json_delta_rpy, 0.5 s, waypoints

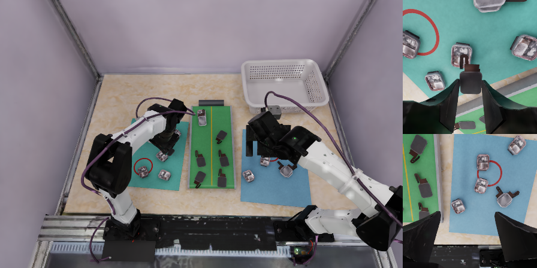R 238 -162 184, 59 -1 -80, 0 -100 1, 87. L 299 194 69, 17 31 -94, 82 -57 -4, 33. Camera -157 25 954, 51 3 -86, 1 -100 -3

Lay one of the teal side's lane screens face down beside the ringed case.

{"right": {"position": {"x": 0.0, "y": -0.1, "z": 0.0}}, "left": {"position": {"x": -69.1, "y": 151.6, "z": -3.9}, "rotation": {"roll": -0.1, "pitch": -3.4, "yaw": 41.9}, "grip": 0.21}}
